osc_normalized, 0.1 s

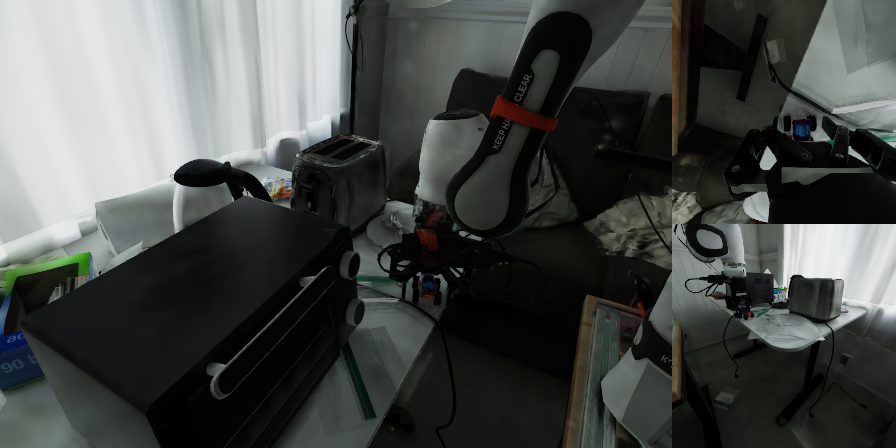R 352 -36 13, 0 0 -100, 92 40 0, 77. Camera 184 542 505, 46 -73 -50, -84 -55 2

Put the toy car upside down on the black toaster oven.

[0.000, 0.000, 0.000, 0.000, 0.000, 0.000, 0.15]
